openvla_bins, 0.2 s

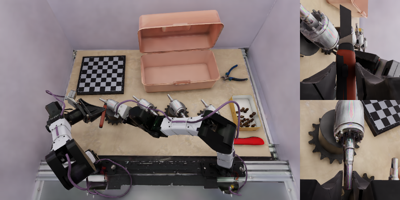R -106 70 964, -65 -26 71, 44 -90 7, 16. L -228 48 905, 73 -46 51, 29 -47 -83, 31. Camera 977, -3 -47 -88

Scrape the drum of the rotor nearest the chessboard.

128 128 128 128 128 128 0 127 129 130 124 129 127 0
